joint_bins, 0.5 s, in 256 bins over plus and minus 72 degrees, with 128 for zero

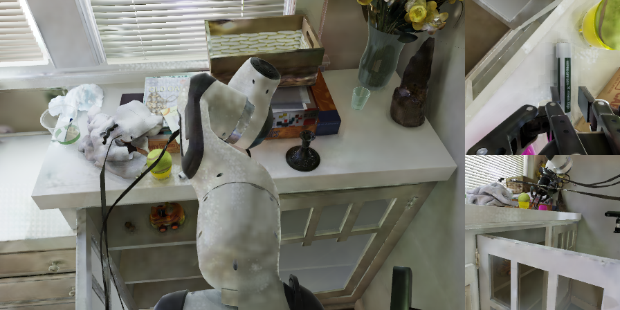R joints -14 27 -6 -76 30 106 30, 721 -127 36, 22 40 -89, 79 46 40, 26. Camera 93 -17 757, 63 -21 -74, -31 -95 0

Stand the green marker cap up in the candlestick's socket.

129 129 128 126 128 131 127 75
